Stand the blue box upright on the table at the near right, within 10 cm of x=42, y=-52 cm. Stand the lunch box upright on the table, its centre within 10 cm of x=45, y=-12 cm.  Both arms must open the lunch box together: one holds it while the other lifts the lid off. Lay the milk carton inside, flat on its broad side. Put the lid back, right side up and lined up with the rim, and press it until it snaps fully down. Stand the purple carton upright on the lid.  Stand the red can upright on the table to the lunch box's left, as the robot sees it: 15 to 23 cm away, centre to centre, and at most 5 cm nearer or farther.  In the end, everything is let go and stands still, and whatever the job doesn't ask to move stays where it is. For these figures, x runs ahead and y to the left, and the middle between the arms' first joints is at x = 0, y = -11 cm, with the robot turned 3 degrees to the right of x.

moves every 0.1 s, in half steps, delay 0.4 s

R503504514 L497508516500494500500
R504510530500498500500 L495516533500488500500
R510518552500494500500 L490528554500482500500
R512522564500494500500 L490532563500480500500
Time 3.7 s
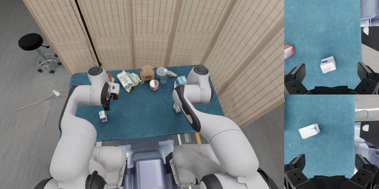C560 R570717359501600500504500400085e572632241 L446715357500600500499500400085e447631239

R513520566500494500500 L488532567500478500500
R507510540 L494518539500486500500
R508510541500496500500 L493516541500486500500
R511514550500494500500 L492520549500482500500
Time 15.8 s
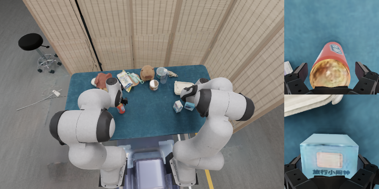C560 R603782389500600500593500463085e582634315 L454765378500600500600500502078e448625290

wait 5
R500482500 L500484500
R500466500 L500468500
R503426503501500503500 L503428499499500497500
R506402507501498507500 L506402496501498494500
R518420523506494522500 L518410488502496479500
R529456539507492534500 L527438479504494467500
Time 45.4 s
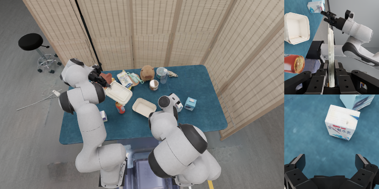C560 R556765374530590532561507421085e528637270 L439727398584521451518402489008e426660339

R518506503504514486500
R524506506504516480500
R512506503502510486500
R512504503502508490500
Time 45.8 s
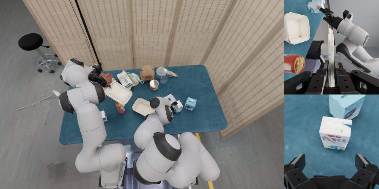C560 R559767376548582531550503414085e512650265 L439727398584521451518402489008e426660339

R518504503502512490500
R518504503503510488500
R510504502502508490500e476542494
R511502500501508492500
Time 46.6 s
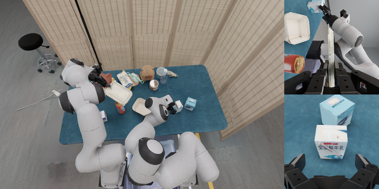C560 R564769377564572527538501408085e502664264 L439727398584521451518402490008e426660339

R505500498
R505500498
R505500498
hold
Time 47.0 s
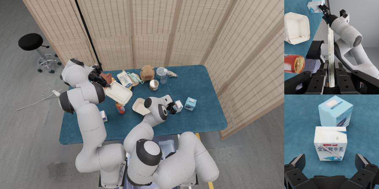C560 R564769378565571526537501407085e501667263 L439727398584521451518402490008e426660339

hold
hold
hold
R505510504
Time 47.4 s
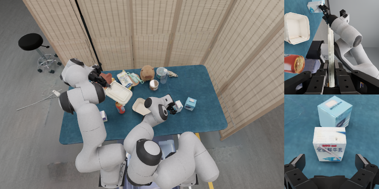C560 R565769377566571526537500407085e501667263 L439727398584521451518402490008e426660339

R510520507
R519532511
R522538514500502500500
R524536515
R524532515
R520522509
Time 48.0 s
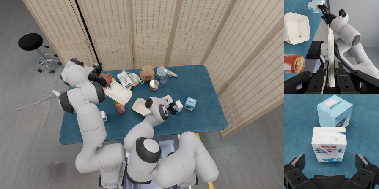C560 R566771378566571526537500407085e500668266 L439727398584521451518402490008e426660339

R513518506
R503508503500500500460
R501504503500500500460
R500500500500500500460
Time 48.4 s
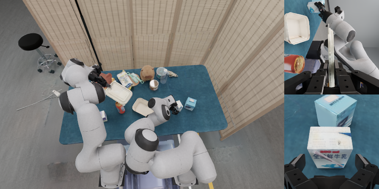C560 R572778381566571525536500407085e498670275 L439727398584521451518402490008e426660339

R500500500501500498460
R500500500501500498460
R500502500500500500460
R500502500500502500460
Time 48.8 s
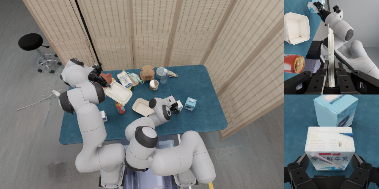C560 R573779381566571525536500407073e498670278 L439727398584521451518402490008e426660339

R500502500500500500460
hold
hold
hold
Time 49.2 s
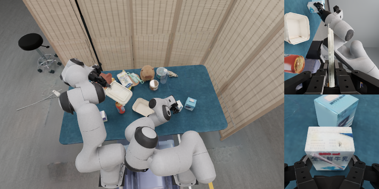C560 R573779381566571525536500407059e498671278 L439727398584521451518402490008e426660339

hold
R500488500
R500474500
R501452498
R500442496
R500452496
R501466498
R503484499
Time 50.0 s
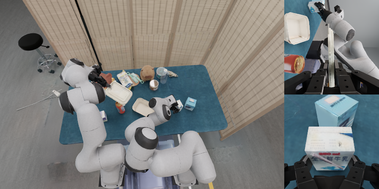C560 R573776381566571526536500407059e498670276 L439727398584521451518402490008e426660339

R503492499
R501496498
R501496498
hold
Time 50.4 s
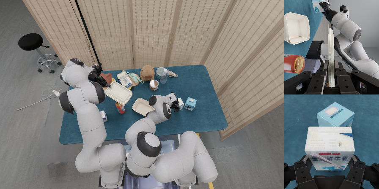C560 R572769381566571526536500407059e500667271 L439727398584521451518402490008e426660339

hold
hold
hold
hold
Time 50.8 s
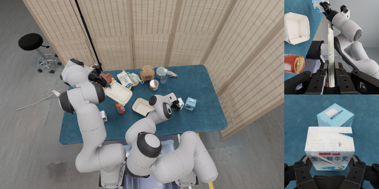C560 R572768381566571526536500407059e500666271 L439727398584521451518402490008e426660339

R497494501500506504490
R494486499499510508490
R482472501499516517490
R476464500499522523490
R468464497499526528490
R466468498499528528490
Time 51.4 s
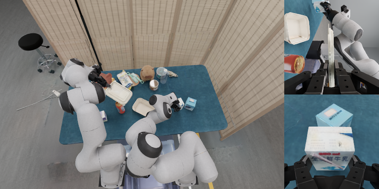C560 R572767381565572524533501406059e501665270 L439727398584521451518402490008e426660339

R459474500500526526490
R452478499499526528490
R446484498501526529490
R444490499499526528490
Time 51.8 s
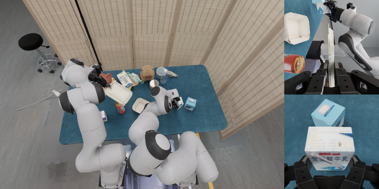C560 R569761380557581515519504402059e506658270 L439727398584521451518402490008e426660339

R437498499499526528490
R430502500501526529490
R428504501503524529490
R426504500504522530490
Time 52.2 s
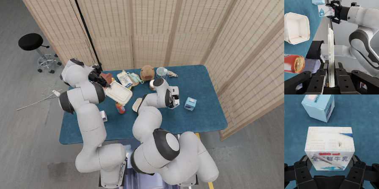C560 R559757380542591505498506400059e511651271 L439727398584521451518402490008e426660339

R422504499507518534490
R424504500509516534490
R428504501511514535490
R429506502513512536490
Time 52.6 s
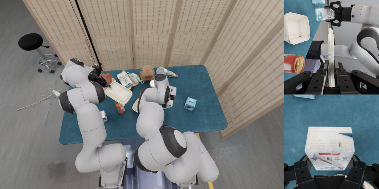C560 R544757379520598499476504403059e517645273 L439727398584521451518402490008e426660339

R429504502517508536490
R435504500517506536490
R439504500517508536490e564462519
R444502504517508536490
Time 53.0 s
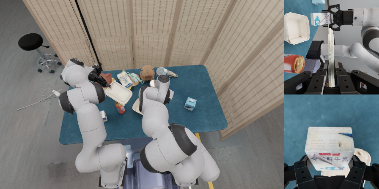C560 R529758379496600503464502407059e524639273 L439727398584521451518402490008e426660339

R454502506519508537490
R457504503519506537490
R463504504520508535490
R472504505518508534490
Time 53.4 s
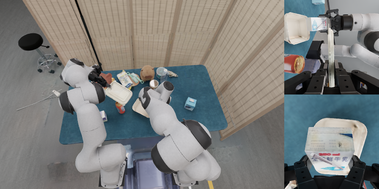C560 R515759379471595515458501409059e535633275 L439727398584521451518402490008e426660339

R482508507515506526490
R486512507511504520490
R489514504508504512490
R488510502507502509490
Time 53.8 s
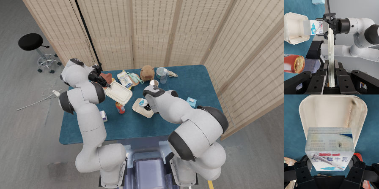C560 R507760379449582527453500412059e548628285 L439727398584521451518402490008e426660339

R495510502505502504490
R498510506
R499514506
R494512504501500503490
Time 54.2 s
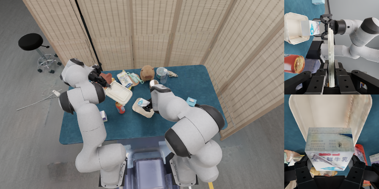C560 R505762379440573534450500413059e545629287 L439727398584521451518402490008e426660339

R496504505
R498498506
R498498504
R498498504
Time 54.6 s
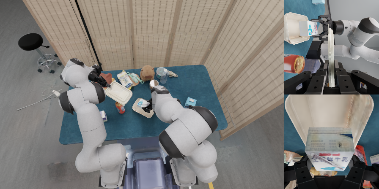C560 R505764379439571535450500413059e541630286 L439727398584521451518402490008e426660339

R498498504
hold
hold
hold
hold
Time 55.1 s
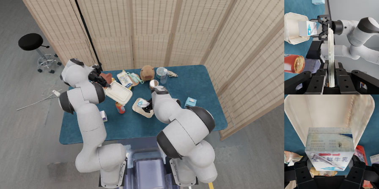C560 R505765379439571535450500413059e539631286 L439727398584521451518402490008e426660339

R497512501
R496524500500498500490
R496542500
R497548501500496500490
R497534501
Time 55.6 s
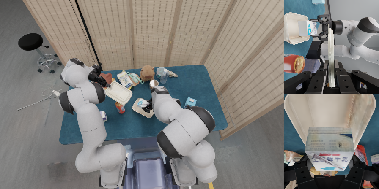C560 R504765379439571535450500413059e538632286 L439727398584521451518402490008e426660339

R499526502
R499522502
R502528501
R502524501
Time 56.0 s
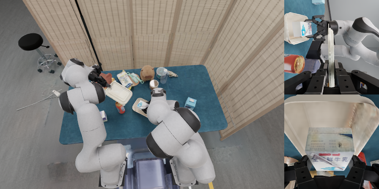C560 R504773379438571534452500412059e528637287 L439727398584521451518402490008e426660339

R499516502
R499514502
R502516501
R500512500
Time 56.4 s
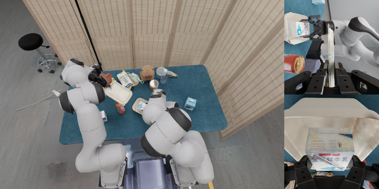C560 R504778379438571534452500412059e522642289 L439727398584521451518402490008e426660339

R500512500
R499512502
R502510501500500500514
R502504501500500500509
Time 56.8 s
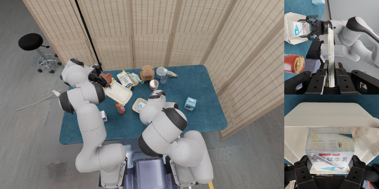C560 R504780379438571534452500412059e519644290 L439727398584521451518402490008e426660339

R500500500500500500509
hold
R503502497
R502502496
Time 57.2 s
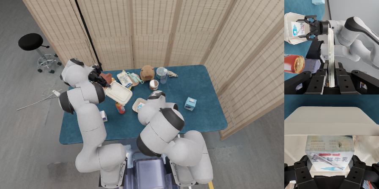C560 R504782380438571534452500412062e518646290 L439727398584521451518402490008e426660339

hold
hold
hold
hold
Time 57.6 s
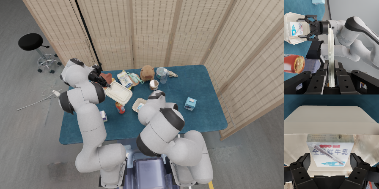C560 R504782380438571534452500412068e518646290 L439727398584521451518402490008e426660339

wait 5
R500484500
R500470500
R503446499499500497500
R504434495497500497500
R509430493489500484460 L513510501
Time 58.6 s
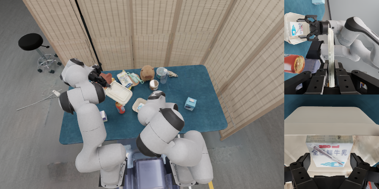C560 R504782380438571534452500412068e519645290 L439727398584521451518402490008e426660339

R514432489485500474460 L525518502
R515438491485500469460e599452484 L547536503
R511444490485500474460e589464486 L557542505
R515464491487500479460 L547536503
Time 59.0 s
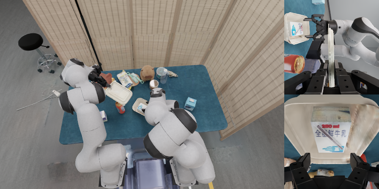C560 R504772379440573533452500412067e528637286 L440727398584521451518402490008e426660339

R515464491487500479461 L544534504
R517460492486500477470 L546538505502496501492
R515462491488500477479 L548538505
R508468492490500483488 L551540503
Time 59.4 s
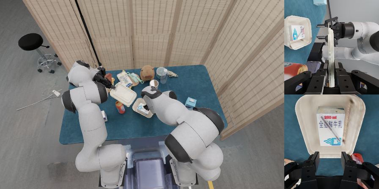C560 R507760378455586525452500413034e544629281 L449734398584520450518402490008e429661340

R512472497490500487500 L548538505
R513474499490500487500 L544536504
R505482498493500491500 L549538504
R503492497497500492500 L550538506
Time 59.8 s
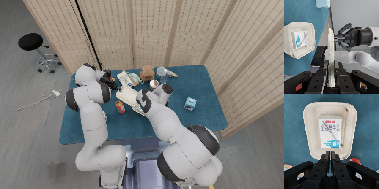C560 R509753376468593519452501412004e538631268 L457741399585521451518402490008e433661341

R506494501 L546536505
R504494502 L549540504500498500492
L549540504
L545534502
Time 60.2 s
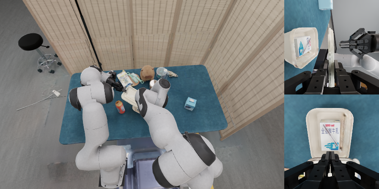C560 R510748375475596514451500413001e534634262 L466748400585521451518402490008e436663343

L542530483
L532522472
L524518469
L518512473
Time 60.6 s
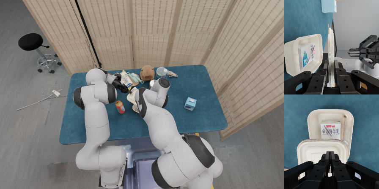C560 R511747375477596513451500413001e533635261 L478757401585521452518402490008e440665345

L513508475
L509506475
L509506480
L507504483
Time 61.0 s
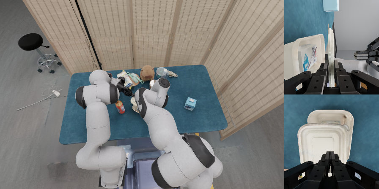C560 R511747375477596513451500413001e533635261 L484761396585521452518402490008e442665344

L506502487
L506504487
L506504487
L509504484
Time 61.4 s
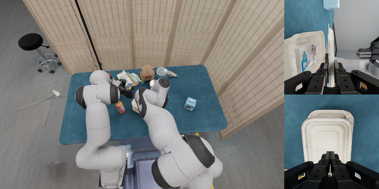C560 R511747375477596513452500413001e533635261 L486762392585521452518402490008e443663343

L505502489
L502500494
hold
hold
